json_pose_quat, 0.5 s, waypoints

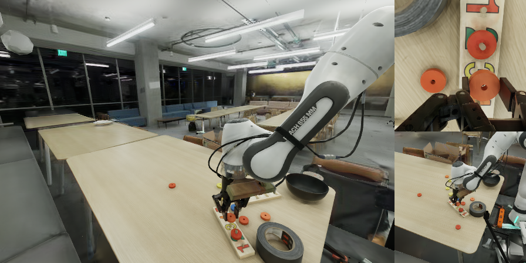R 450 146 57, 0 0 -100, 49 87 0, 36. Camera 201 562 488, 68 -69 -25, -71 -70 -1
{"arm": {"position": [0.450, 0.146, 0.057], "rotation": [0.000, 0.251, 0.968, 0.002], "gripper": 0.036}}

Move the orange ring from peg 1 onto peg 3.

{"arm": {"position": [0.449, 0.146, 0.043], "rotation": [0.001, 0.251, 0.968, 0.002], "gripper": 0.000}}
